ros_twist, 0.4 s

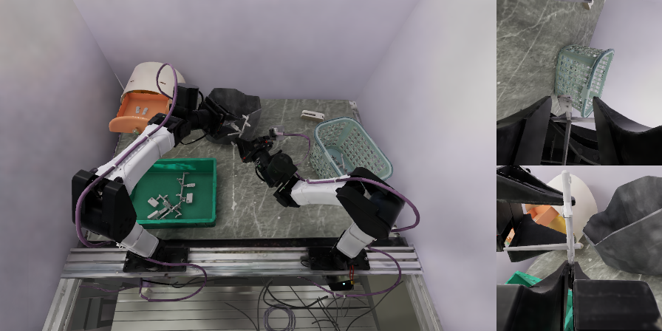R 346 34 230, 85 50 15, 50 -71 -49, 6. L 390 59 259, 58 -62 -52, 33 -40 85, 48. Camera -125 37 852, 51 -4 -86, -1 -100 4

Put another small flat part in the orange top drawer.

right_twist: {linear: {x: 0.000, y: 0.000, z: 0.000}, angular: {x: 0.00, y: 0.00, z: 0.00}}
right_gripper: {position: 0.000}
left_twist: {linear: {x: 0.002, y: 0.001, z: 0.000}, angular: {x: 0.00, y: -0.01, z: 0.02}}
left_gripper: {position: 0.048}
